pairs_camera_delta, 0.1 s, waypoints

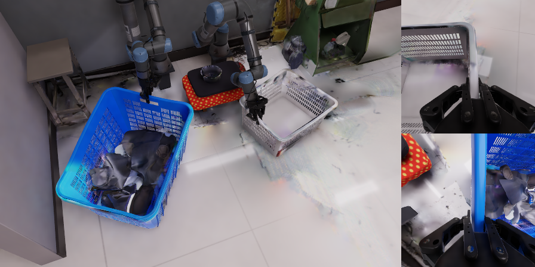R -307 -202 1724, 3 70 71, -31 68 -66, 26. L 358 -72 1770, 35 81 46, -80 52 -30, 23. Camera 1650, -1 -57 -82

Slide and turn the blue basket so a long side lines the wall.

R: position x=-10 y=+1 z=-4 rotation rx=-0.5 ry=-0.6 rz=-0.7 grip=-26 | L: position x=-16 y=+12 z=-10 rotation rx=-0.2 ry=+0.9 rz=+1.8 grip=-23
